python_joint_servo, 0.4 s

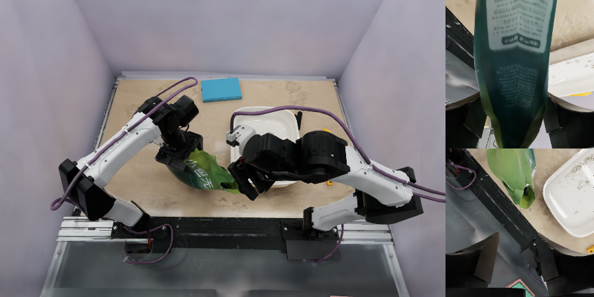R joints 81 75 102 -84 14 29, 65 -60 324, 32 48 -82, 76 -65 -9, 60. L joints -39 83 85 -87 5 -105, 174 105 211, -1 -11 -99, 91 -41 4, 73. Camera -179 9 929, 49 0 -87, 1 -100 0
right.servo_j([1.411, 1.309, 1.785, -1.462, 0.248, 0.501])
right.gripper.move(0.060)
left.servo_j([-0.680, 1.451, 1.475, -1.513, 0.085, -1.828])
left.gripper.move(0.073)

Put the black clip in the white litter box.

right.servo_j([0.747, 1.295, 1.688, -1.466, -0.136, -0.242])
left.servo_j([-0.343, 1.438, 1.371, -1.517, 0.337, -1.511])
left.gripper.move(0.033)
